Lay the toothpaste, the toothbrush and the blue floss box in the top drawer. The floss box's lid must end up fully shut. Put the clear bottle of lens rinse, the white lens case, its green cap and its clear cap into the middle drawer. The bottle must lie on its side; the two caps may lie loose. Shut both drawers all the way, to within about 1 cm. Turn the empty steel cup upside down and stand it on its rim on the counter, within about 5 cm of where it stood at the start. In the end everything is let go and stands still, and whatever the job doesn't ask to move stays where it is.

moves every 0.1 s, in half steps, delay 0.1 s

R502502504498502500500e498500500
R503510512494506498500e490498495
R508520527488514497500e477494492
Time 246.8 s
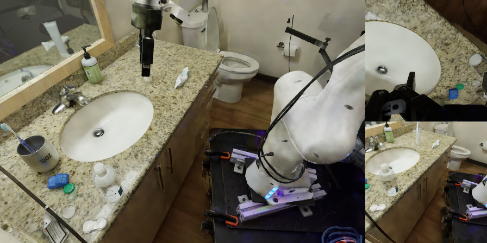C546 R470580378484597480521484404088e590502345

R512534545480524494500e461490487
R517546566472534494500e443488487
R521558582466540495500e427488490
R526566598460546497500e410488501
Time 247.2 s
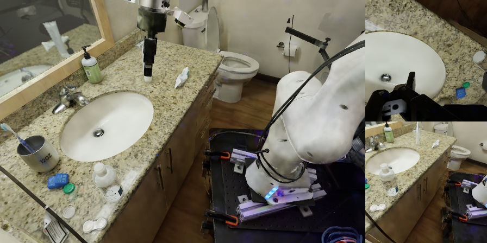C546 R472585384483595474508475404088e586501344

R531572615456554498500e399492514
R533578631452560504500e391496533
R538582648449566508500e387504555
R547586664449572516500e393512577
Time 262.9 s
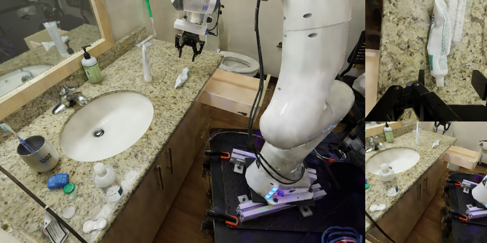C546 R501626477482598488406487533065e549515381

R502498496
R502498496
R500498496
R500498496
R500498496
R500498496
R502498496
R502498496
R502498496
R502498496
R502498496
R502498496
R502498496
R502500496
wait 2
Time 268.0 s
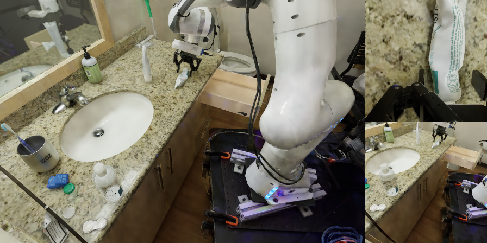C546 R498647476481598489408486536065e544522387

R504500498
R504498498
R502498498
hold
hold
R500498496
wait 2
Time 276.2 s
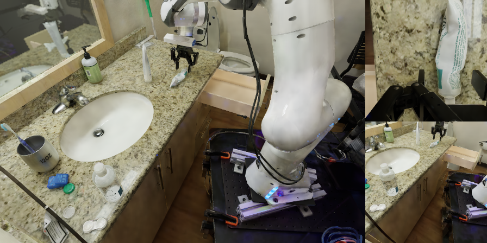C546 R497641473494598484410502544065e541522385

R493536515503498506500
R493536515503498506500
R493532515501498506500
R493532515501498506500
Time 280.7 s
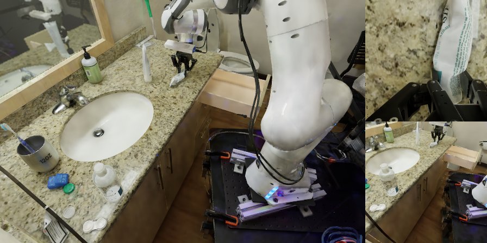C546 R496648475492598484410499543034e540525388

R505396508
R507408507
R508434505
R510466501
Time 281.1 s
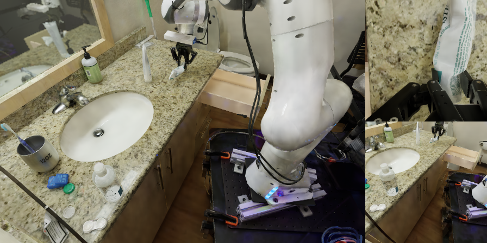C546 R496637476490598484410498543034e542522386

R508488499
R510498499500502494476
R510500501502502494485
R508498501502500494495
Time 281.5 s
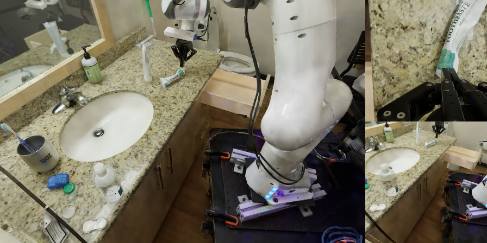C546 R496635476489598484410497543003e543521385

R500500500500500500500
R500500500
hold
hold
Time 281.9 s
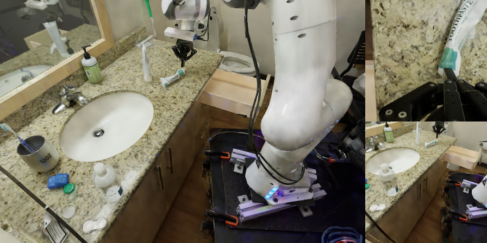C546 R497635476491598484410498543000e543521385

R496498504500514500533
R494498505500528498533
R489496509500540498540
R487496513502546498540
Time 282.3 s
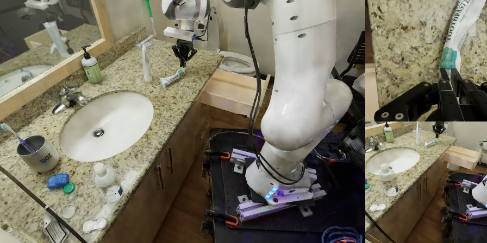C546 R497635476491598484413500550016e543521385

R485496511502534500540
R483496509504522502536
R483496507504510504527
R484498505504506504518
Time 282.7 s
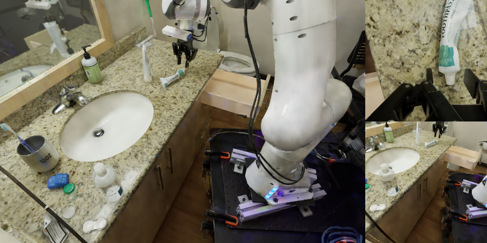C546 R497635477491599485422502562052e543521385

R486498505504504504509
R486498505504504504500
R488498503
R494500500
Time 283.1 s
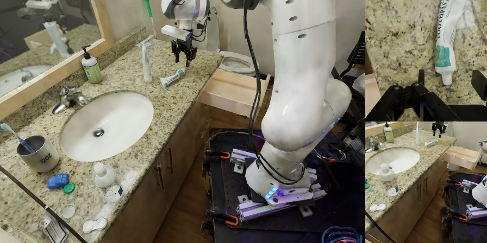C546 R496634478490599487423500564065e542521385

hold
hold
R502502496
hold
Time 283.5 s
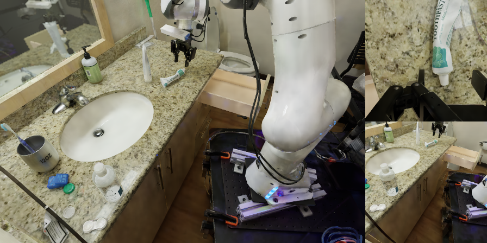C546 R495634478489599487423500564065e542521384

hold
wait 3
R500514498
R498530496
R496544496
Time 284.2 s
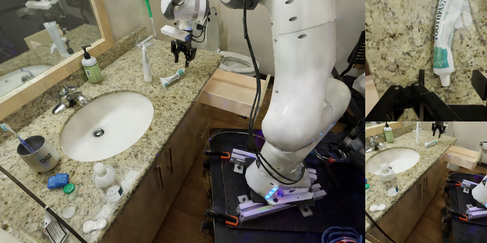C546 R495635478489599488424500565065e542521384

R496552496
R494546500
R494544503
R492540505
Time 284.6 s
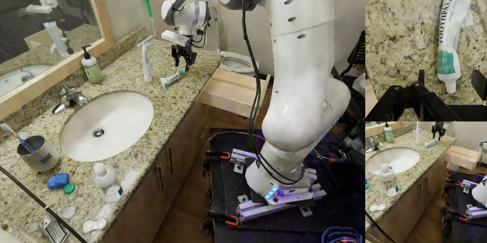C546 R496640476489599488424500565065e541521385

R491536507
R491534507
R492532505498494502500
R492528505498494502500
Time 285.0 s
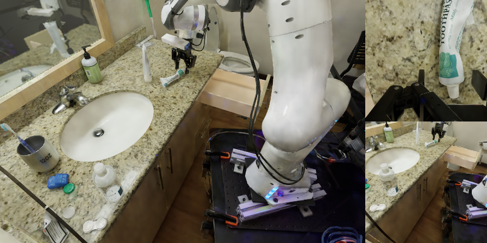C546 R495643476489599488425500566065e540523386

R491528507500494502500
R491528509500494504500
R491524507500494504500
R491520507500494502500
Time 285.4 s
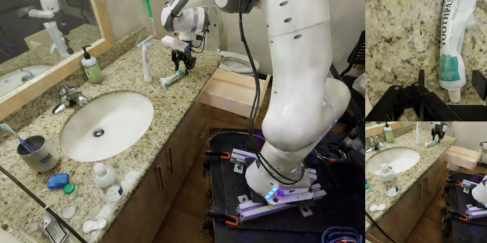C546 R495645476489599488425500566065e540523386

R493516507500494502500
R493514507500494502500
R493514507500494502500
R493514507500494502500
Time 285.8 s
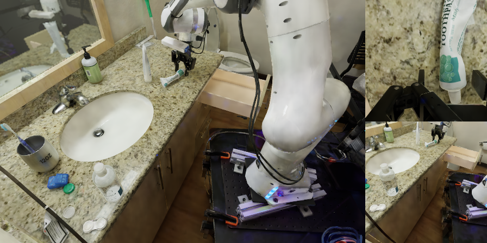C546 R495646476489599488425500566065e539524386

R495512508
R495510508
R497504510
R497500510
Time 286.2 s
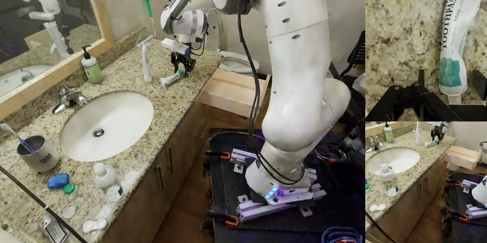C546 R495648475489599487423500564065e539524387

R499496508
R500496504
hold
hold
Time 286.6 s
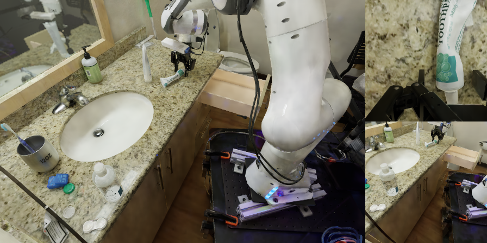C546 R494648477488599488423499564065e539525388

R498500496
R500500496
R500500496
hold
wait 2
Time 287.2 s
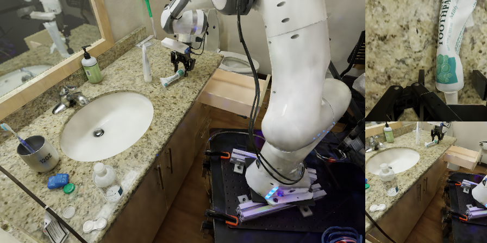C546 R494648477488599487423499564065e539525388

hold
hold
R502500500500500500460
R502500500500500500460
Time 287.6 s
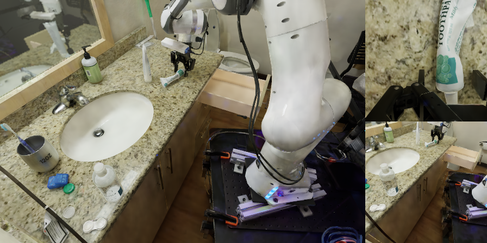C546 R494648477488598487423499564064e539525388

R502500500500500500460
R502500500500500500460
R502500500500500500460
R502500500500500500465
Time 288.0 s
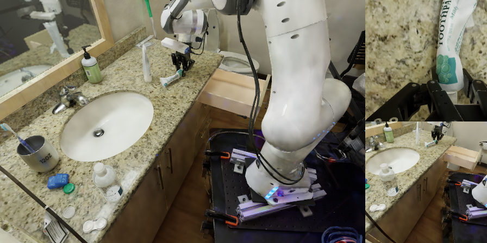C546 R494648477488598487423499564030e539525388

R502500500500500500474
R502500500500500500476
R502500500500500500476
R502500500500500500476
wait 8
R500496500
R500492500
R500488500
R500484500
R500480500
R500476500
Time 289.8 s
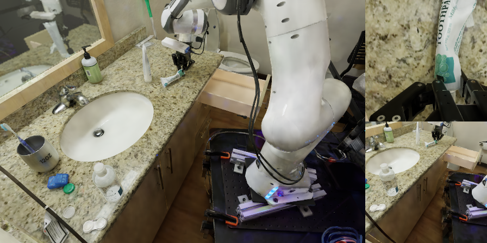C546 R495648477488598487423499564024e539525388

R500474500
R500472498
R500476498
R500478496
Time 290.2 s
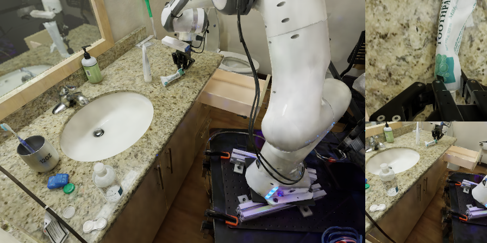C546 R495646477488598487423499564024e539525388

R500482496
R500484496
R500484496
R500484496
R500484496
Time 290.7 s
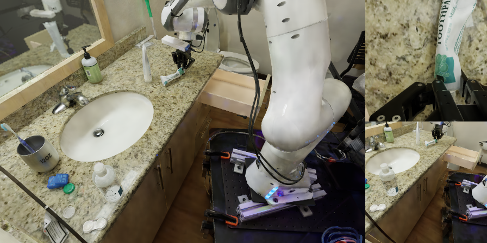C546 R495646478488598487423499564024e540525388

R500488496
R502494496
R502500496
R504504496
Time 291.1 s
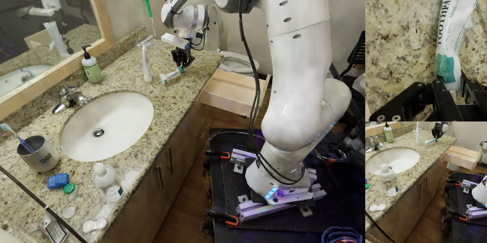C546 R494643478487598487423499564024e540524387

R504506496
R504506496
R504504496
hold
hold
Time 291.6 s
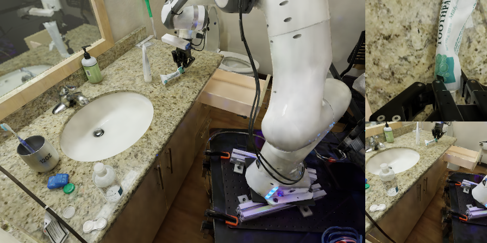C546 R495644477488598486423499564024e540524387

hold
hold
hold
hold
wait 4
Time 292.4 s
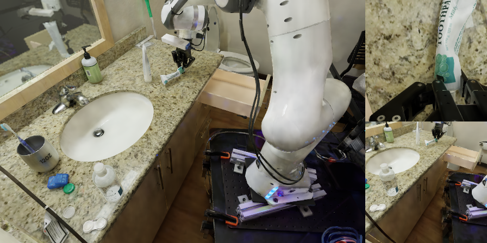C546 R495644477488598487423499563024e540524387

R500486502
R500472502
R502448504
R504432502
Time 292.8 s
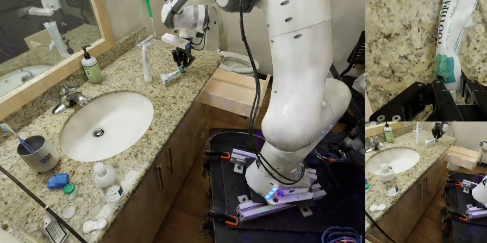C546 R495642477488599488423499564024e541523386

R504444498
R502462498
R500484498
hold
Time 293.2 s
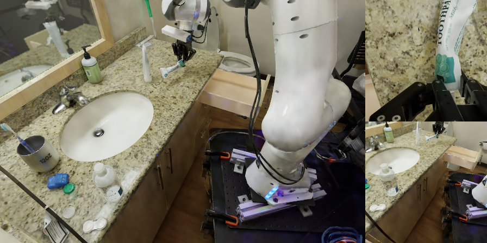C546 R495634478488599489423497564024e542520384

R498504496
R498504498
hold
R498502504
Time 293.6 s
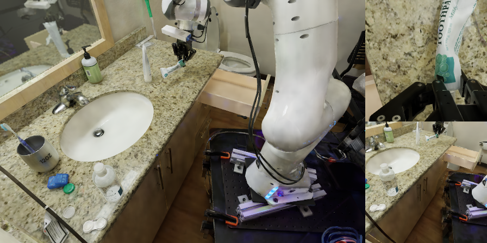C546 R495634477488599488423498564024e543520384

R498500506
R497500508
R497502508
R497504508
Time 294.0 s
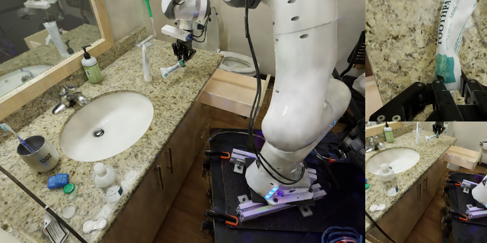C546 R495634477488598487423499564024e542520384

R500504506
hold
hold
hold
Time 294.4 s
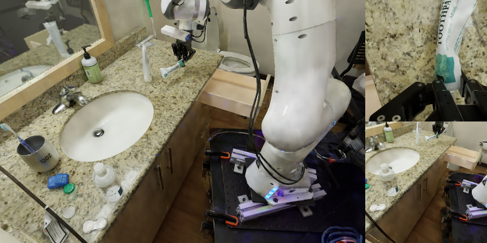C546 R495635478489599487423499564023e542521384

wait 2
R533502513e511500507
R616514548500504500490e534504523
R730530581500508500490e571508544
R709528571500506502490e565508541
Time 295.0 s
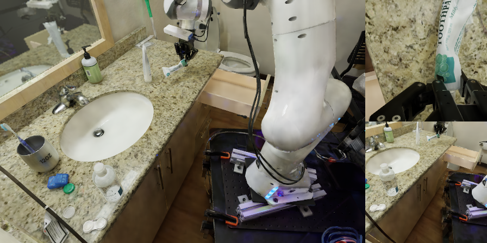C546 R502635481489599488425500566023e544521386

R777540571500506502490e590510550
R807544549500506504490e603512545
R726534529e578508530
R724534510500502504490e578508525
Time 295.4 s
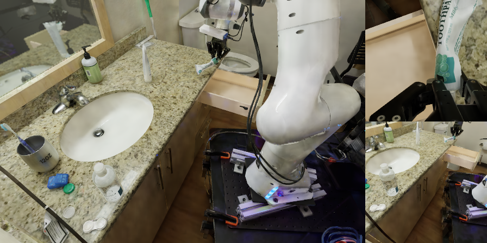C546 R545640493489599488430501571024e556523393

R659526499e559504515
R589516495e534502507
R535510495502494502490
R498504498502494502490
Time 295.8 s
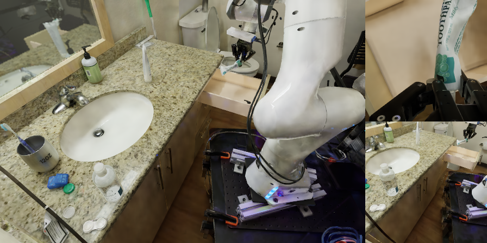C546 R572644493488599488432501574023e566524396

R486502497502492502490
R488502497502494502490
R490502497502494502490
R494502498502494502490
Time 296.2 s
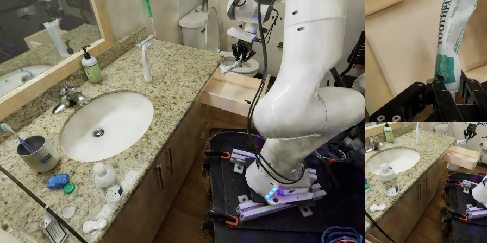C546 R572644493488598487432501573023e566524396

R496502498
hold
hold
hold
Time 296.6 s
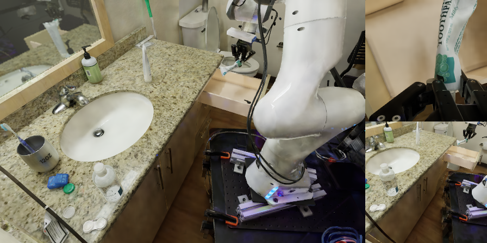C546 R571644493488598487430500571023e566524396

hold
hold
hold
hold
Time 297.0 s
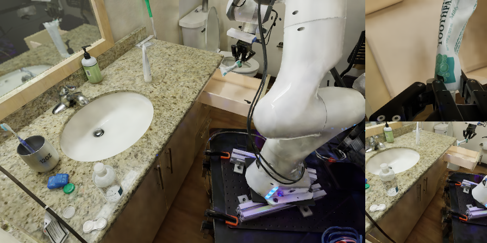C546 R571644493488598488430500571023e566524396

hold
hold
R500514498502498500490
R500530498502494500490
R500558498500488500490
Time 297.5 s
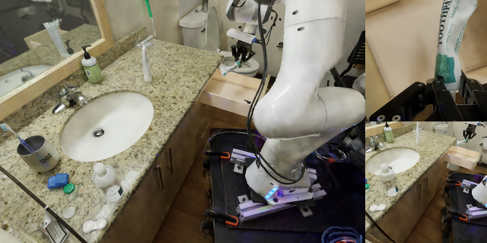C546 R571645493488599488429500571023e566525396

R500580500500484502490
R502598504498482500490
R503610506498484500490
R503602508500486500490
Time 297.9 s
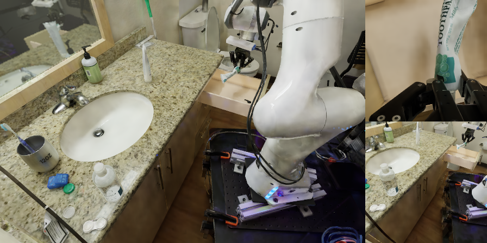C546 R571654492489599488424500565023e566527399

R503598512500488500490
R501594516500490502490
R501584518500494502490
R500578520
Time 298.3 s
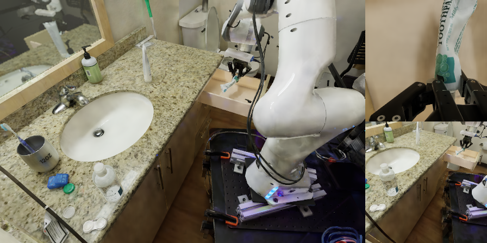C546 R571667490490599487420500560023e565533403

R500566522500498502490
R500558522
R500548522
R500542522
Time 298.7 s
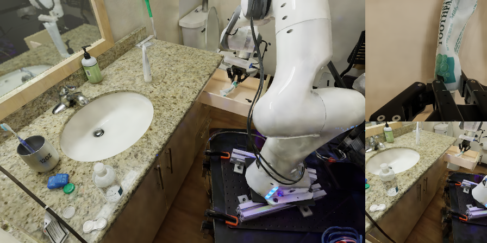C546 R572677490491599486419501559023e565538407

R500534522
R498530520
R498524520502500502533
R499520518502500502533
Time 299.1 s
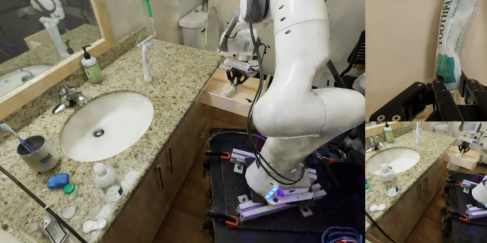C546 R572680491491599486419501559023e566541408

R499516518500500502533
R501514516500500502524
R501514516500500502516
R501516514500500502507
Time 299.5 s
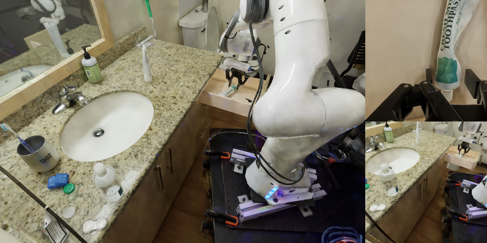C546 R571680491491599487419500559052e566541409

R501514512
R499512508
R500506504
hold
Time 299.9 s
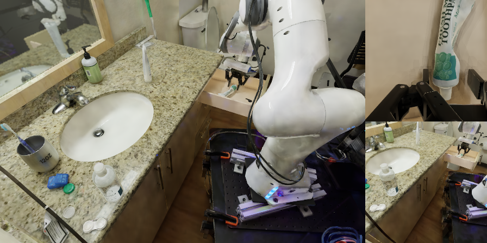C546 R572682493490599487419499559056e566543410

R498496498
R498494496
R500494496
R500478496
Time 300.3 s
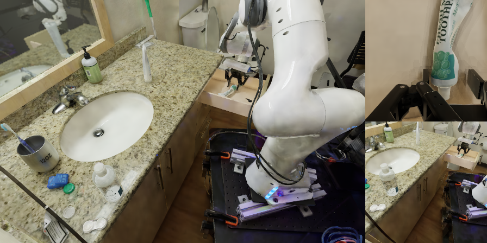C546 R571683493490599487419499559056e566544410

R500462496
R500432496
R502406494
R502378478
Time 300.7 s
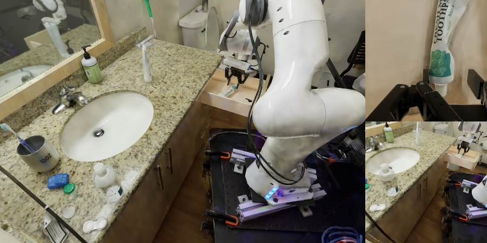C546 R571679494489598487419499558056e566542409

R499362460
R492366425
R487376395499500494500
R480388374497500492493
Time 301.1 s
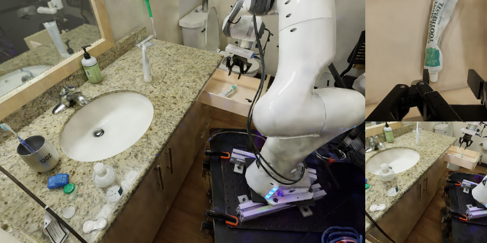C546 R570662494486598488419496558056e566532402

R479396362497500492493
R479398360497502492492
R481398360499504492500
R481396360499504492495
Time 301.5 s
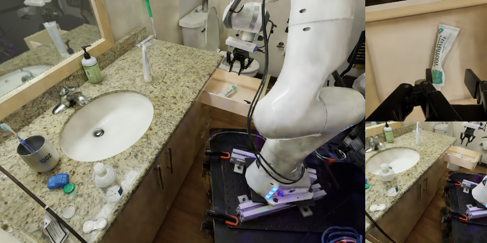C546 R565647480487598486418497557047e566518389

R481396360501504492500
R481396362501506492495
R481398364501506492500
R481400364500506494495
